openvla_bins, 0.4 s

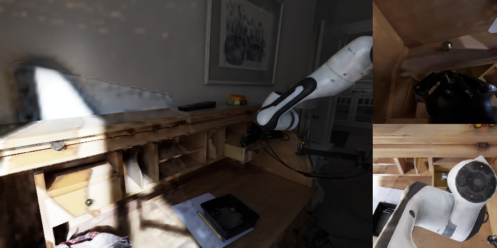R 327 120 1009, -27 74 62, -88 7 -46, 10. Camera 539, 0 -98 -21

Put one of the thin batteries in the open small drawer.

128 128 128 128 128 128 8
